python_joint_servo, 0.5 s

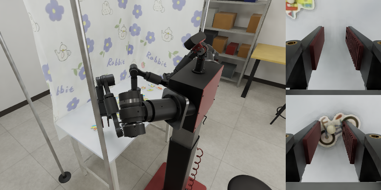R joints -50 107 84 -84 4 115 55, 385 -32 20, 0 0 -100, -26 -97 0, 31. L joints 35 114 -98 -86 9 131 10, 435 240 62, 1 -1 -100, -64 -77 0, 31. Camera -304 806 931, 49 -67 -56, -81 -59 0
right.servo_j([-0.873, 1.867, 1.473, -1.460, 0.075, 2.011, 0.959])
right.gripper.move(0.031)
left.servo_j([0.608, 1.986, -1.717, -1.502, 0.158, 2.284, 0.169])
left.gripper.move(0.031)

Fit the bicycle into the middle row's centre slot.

right.servo_j([-0.873, 1.867, 1.473, -1.463, 0.075, 2.012, 0.958])
right.gripper.move(0.003)
left.gripper.move(0.032)
